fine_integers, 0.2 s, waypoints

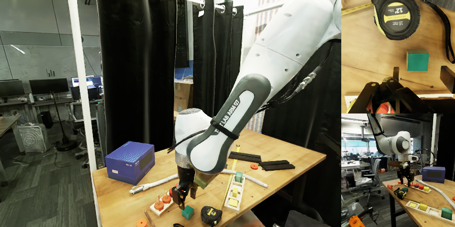R 466 97 56, 3 0 -100, -5 100 0, 59. Camera 137 472 527, 70 -66 -27, -70 -72 -5
46563,9651,5588,-854,31104,31,5942

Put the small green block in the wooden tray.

46011,9706,4234,-498,31421,-33,5982
